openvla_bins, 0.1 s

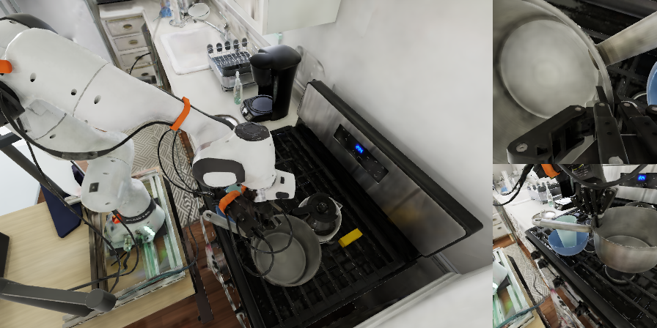R 50 183 704, 11 73 68, -62 -48 62, 6. Camera 867, 0 -62 -78

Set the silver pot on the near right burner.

128 134 138 128 128 128 0
